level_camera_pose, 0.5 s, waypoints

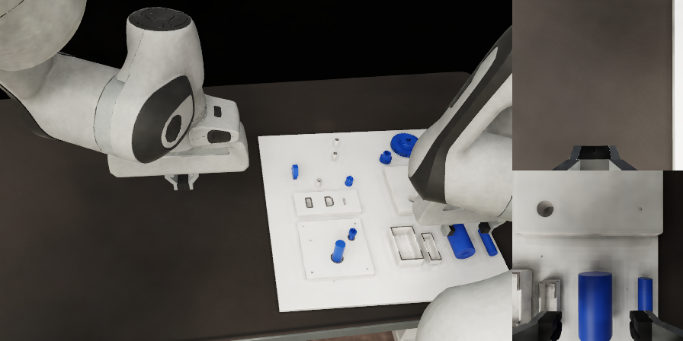R 356 649 469, 0 100 0, 100 0 9, 50. L -100 579 498, 0 100 0, 100 0 8, 0. Camera 708, 2 74 67, 100 -2 0
R589662367500600500600500509050 L475645375500600500600500508000

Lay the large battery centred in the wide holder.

R589668367500600500600500509050
